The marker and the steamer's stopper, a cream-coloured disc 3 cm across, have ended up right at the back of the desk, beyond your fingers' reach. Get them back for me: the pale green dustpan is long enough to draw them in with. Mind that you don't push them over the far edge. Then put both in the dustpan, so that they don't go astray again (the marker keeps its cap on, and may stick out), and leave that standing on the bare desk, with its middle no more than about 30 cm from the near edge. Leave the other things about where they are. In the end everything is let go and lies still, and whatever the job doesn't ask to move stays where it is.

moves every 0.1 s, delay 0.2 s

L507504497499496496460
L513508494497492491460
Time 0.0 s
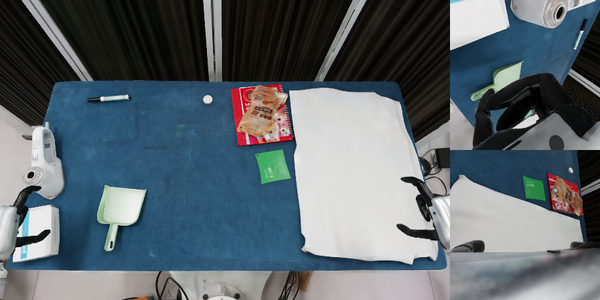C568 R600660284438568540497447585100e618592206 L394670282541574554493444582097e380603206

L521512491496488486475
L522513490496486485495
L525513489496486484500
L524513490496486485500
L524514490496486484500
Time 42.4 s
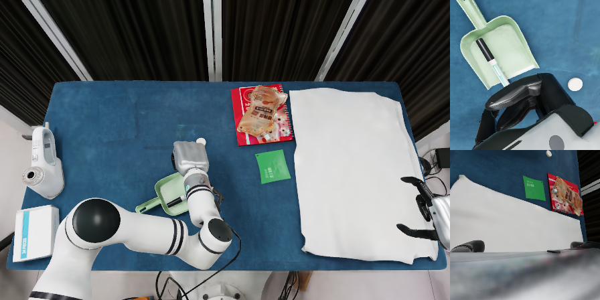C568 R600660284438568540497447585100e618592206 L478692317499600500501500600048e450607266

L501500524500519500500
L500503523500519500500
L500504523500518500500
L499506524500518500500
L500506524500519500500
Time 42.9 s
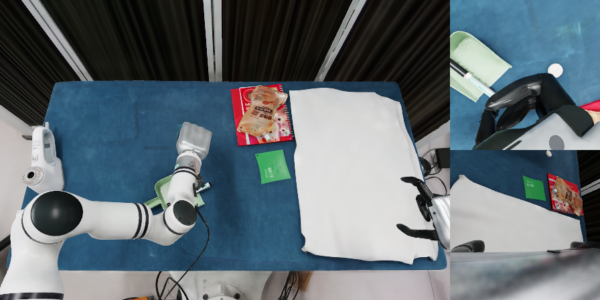C568 R600660284438568540497447585100e618592206 L480692328500600500534500594048e439602267

L498509523500517500500
L498510519500514501500
L498509515499511501500
L501509510499508500500
L499509507500505500500
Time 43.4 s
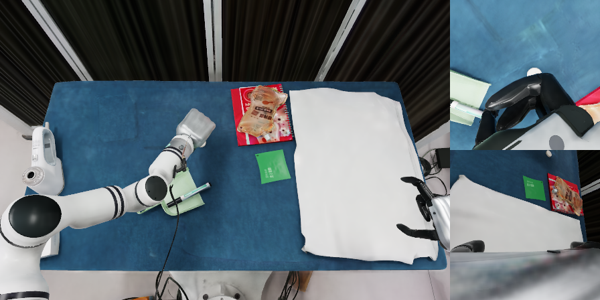C568 R600660284438568540497447585100e618592206 L481696339500600501560500580048e431605265

L500509504500504499500
L500508504499503499500
L499507504499503500500
L500507504
L500507504500503500500
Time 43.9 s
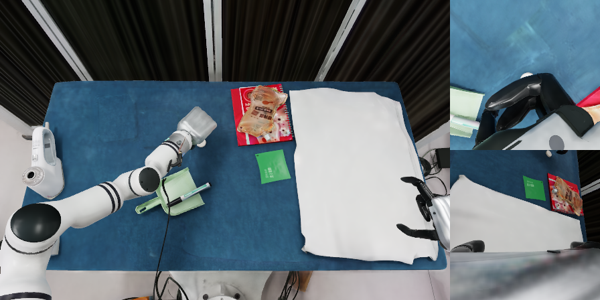C568 R600660284438568540497447585100e618592206 L481699342500600500567500575048e429611263

L500505502
L498503500
hold
hold
hold
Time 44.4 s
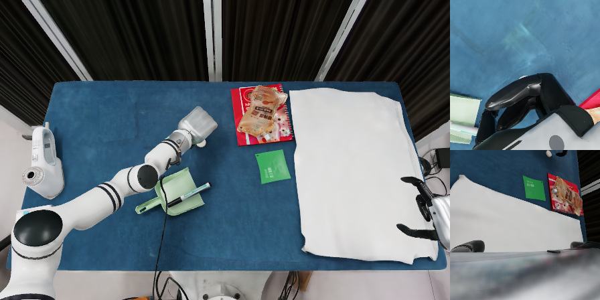C568 R600660284438568540497447585100e618592206 L482701343500600500570500572048e429617261

hold
L500503500
L500506500
L500507499
L500507499
L500507500
L500506500
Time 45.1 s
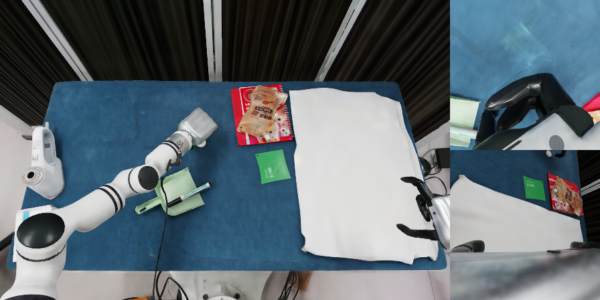C568 R600660284438568540497447585100e618592206 L482703343500600500570500572048e429619260

L500506500
L500507500
L500507499
L500506499
L500506500
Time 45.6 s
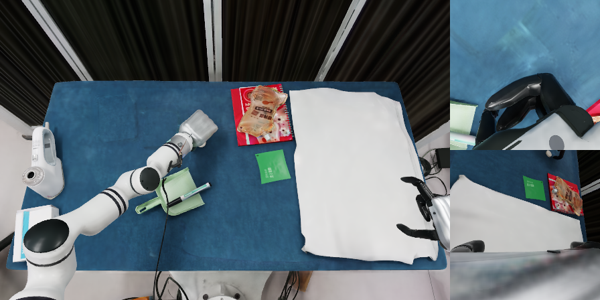C568 R600660284438568540497447585100e618592206 L482706343499600501570500572048e430624258

L500505500
L500505499
L500504500
L500504500
L500500500
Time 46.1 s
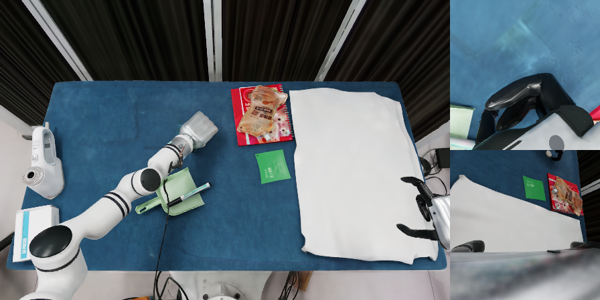C568 R600660284438568540497447585100e618592206 L482709343499600501570500572048e431628256

L500500500
hold
hold
L500500500501500500460
L500500500501500500460
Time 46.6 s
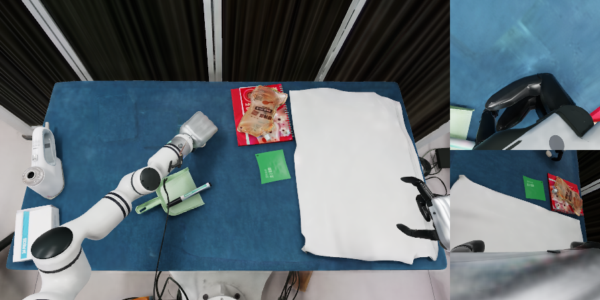C568 R600660284438568540497447585100e618592206 L482709344500600500569500572048e432629256

L501500500500500500471
L501500500500500500475
L500500500500500500475
L499500500500500500475
hold
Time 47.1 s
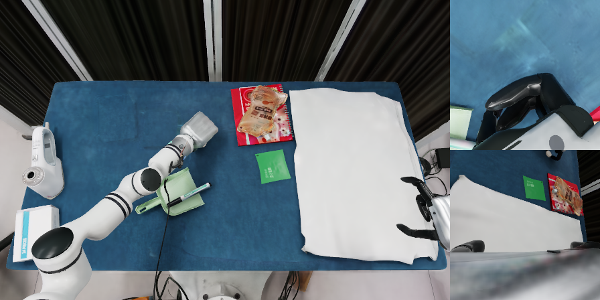C568 R600660284438568540497447585100e618592206 L482709343500600501570500572029e432628256

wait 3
L499486497
L498471494
L485462483502504504490
L479461469502505503490
L480475464501505501490
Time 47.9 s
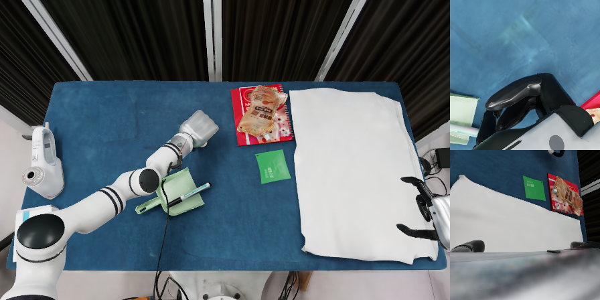C568 R600660284438568540497447585100e618592206 L482702341501600500570499572029e427618260

L481487466500504500490
L483493466500503500490e474484489
L488495479e485488494
L488501479500502501490
L486504473500503501490
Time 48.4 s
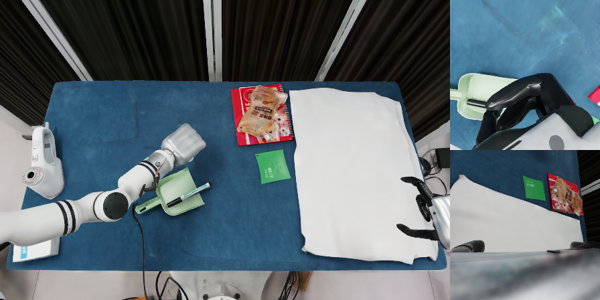C568 R600660284438568540497447585100e618592206 L474692325500600501575499566029e412603258

L483507466500504501490
L488505478
L491512485
L493516488500501500490
L494520486
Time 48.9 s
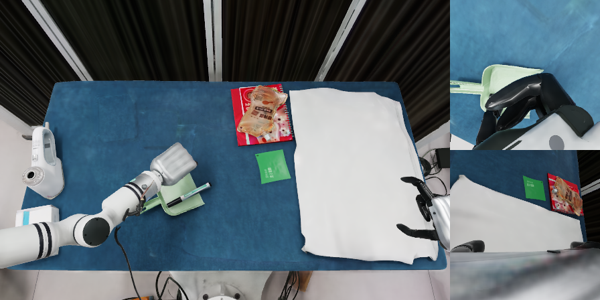C568 R600660284438568540497447585100e618592206 L468695313499600501578500562029e403603252

L495514491
L498512496
L498512500
L499511501
L500509501
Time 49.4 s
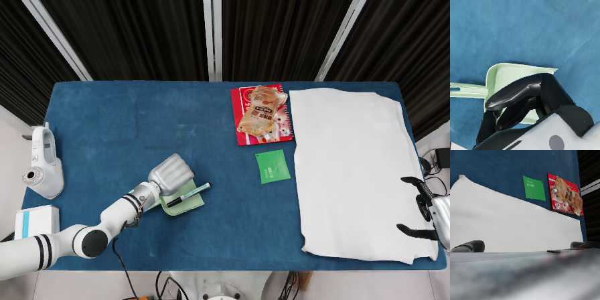C568 R600660284438568540497447585100e618592206 L466701308499600501579500561029e401609248

L500507501
L499507500
L499507500
L500508500
L500506501
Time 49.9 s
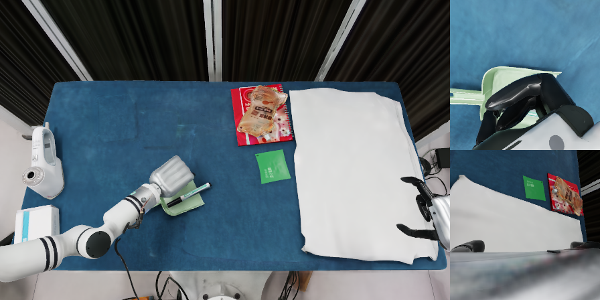C568 R600660284438568540497447585100e618592206 L466705308499600501579500561029e401613247

L500503501500500500516
L499501501500500500516
L499500500500500499514
L499500500500500500505
hold
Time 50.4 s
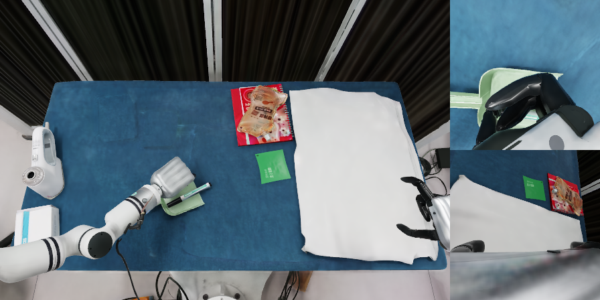C568 R600660284438568540497447585100e618592206 L466707308499600501579500561033e402615247

hold
hold
hold
hold
hold
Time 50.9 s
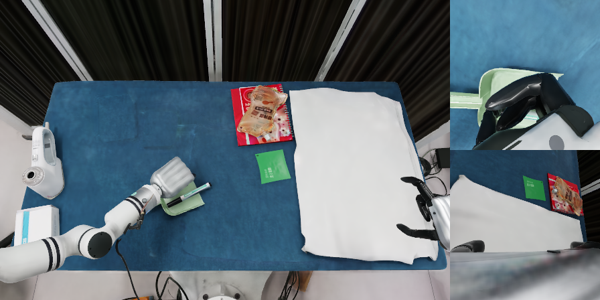C568 R600660284438568540497447585100e618592206 L466707308499600501579500561034e401615247

hold
L499487500
L499474499
L494458498501497499540
L488449494500495500540
L479448489500492500532
L474450486501490500516
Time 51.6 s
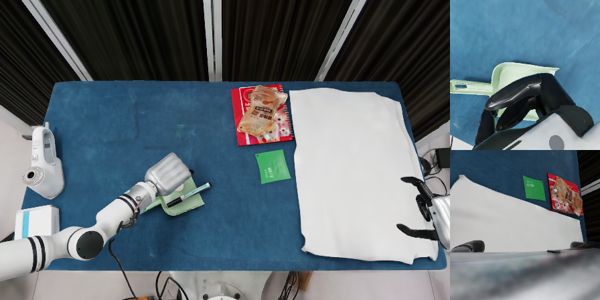C568 R600660284438568540497447585100e618592206 L465698307500600501578500563052e399607248

L466458482500486500509
L461463480500484501500
L469477484500488501500
L481488490500493500500
L488495493500496500500
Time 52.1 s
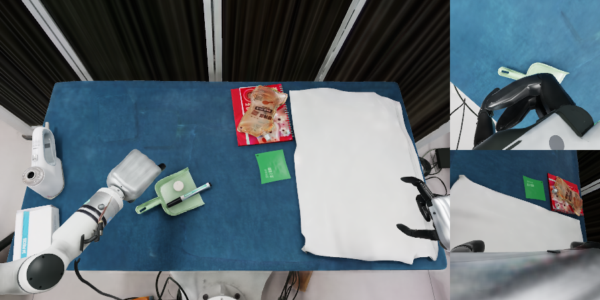C568 R600660284438568540497447585100e618592206 L449674300499600501562500578081e393583242

L490496495500496500500
L493496496500497500500e501493498
L493497496500497500500e501493499
L494497497
L495497497500498500500
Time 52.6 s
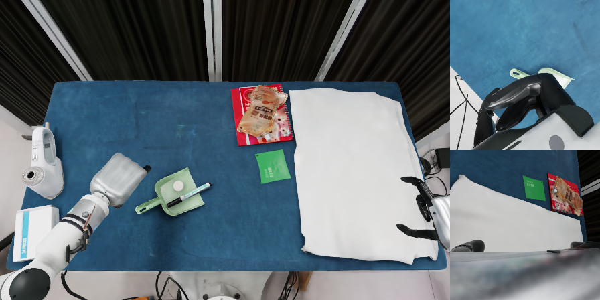C568 R600660284438568540497447585100e618592206 L444671296500600501556499583081e392578238

L494497497
L496498498500498500500
L498499499
hold
hold
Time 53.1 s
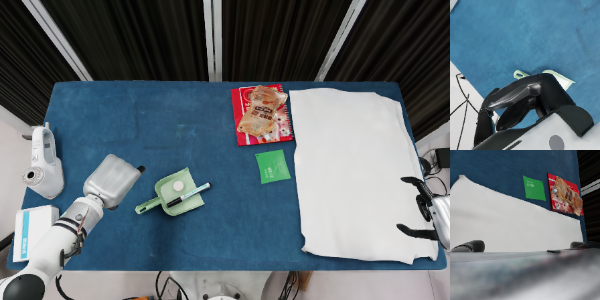C568 R600660284438568540497447585100e618592206 L441670295499600501553499585081e391577237

hold
hold
hold
hold
hold
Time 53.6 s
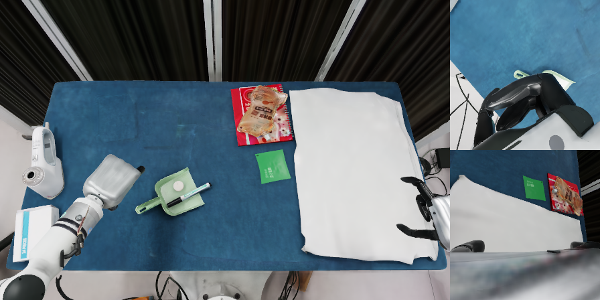C568 R600660284438568540497447585100e618592206 L441670295499600501553499585081e391577237

hold
hold
hold
hold
hold
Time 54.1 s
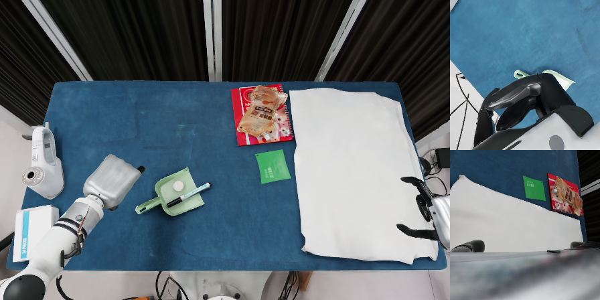C568 R600660284438568540497447585100e618592206 L441670295499600501553499585081e391577237

hold
hold
hold
hold
hold
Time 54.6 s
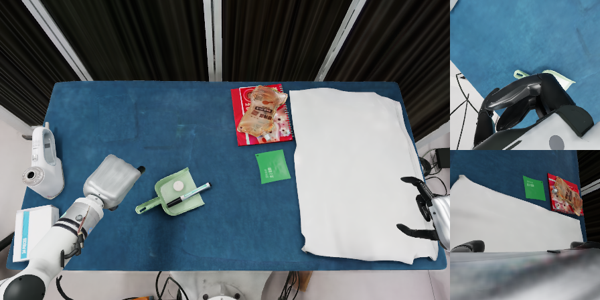C568 R600660284438568540497447585100e618592206 L441670295499600501553499585081e391577237

done
